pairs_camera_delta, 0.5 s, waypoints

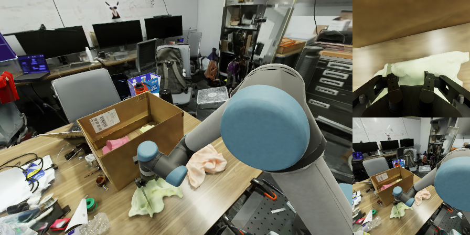R -128 319 769, -8 70 71, 87 -30 39, 47. Camera 738, -7 -80 -59

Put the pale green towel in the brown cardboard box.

position x=+2 y=-55 z=-48 rotation rx=-0.1 ry=+0.3 rz=-0.4 grip=-44
